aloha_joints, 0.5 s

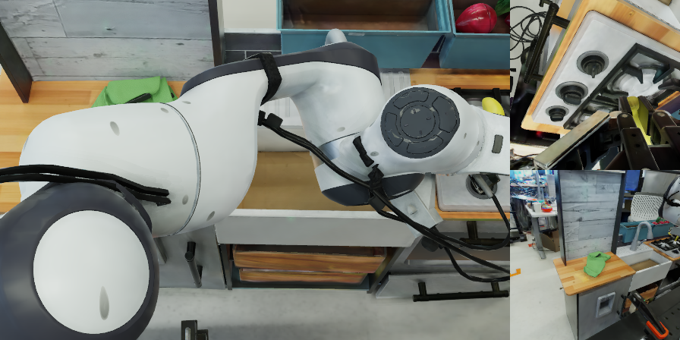R joints 4 86 -51 -76 91 158 -18, 621 -502 123, 32 -45 -84, 86 50 6, 11. Camera 230 -196 922, 41 0 -91, 0 -100 0
[0.061, 1.502, -0.897, -1.326, 1.592, 2.760, -0.317, 0.13]

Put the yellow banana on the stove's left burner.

[-0.039, 1.730, -1.019, -1.005, 1.315, 2.713, 0.159, 0.00]
